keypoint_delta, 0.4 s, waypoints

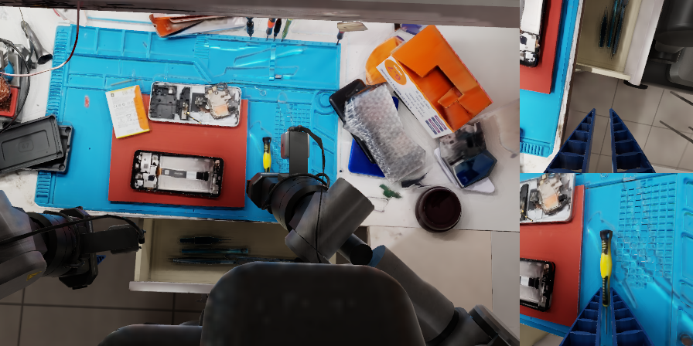R 16 1100 172, -28 88 38, 96 29 4, 9. L -272 1054 46, 21 98 3, 18 -1 -98, 18. Camera 1120, 0 99 17, 100 0 0

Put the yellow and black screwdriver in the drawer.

R500499501510502502493496501 L500500500501500496500500504
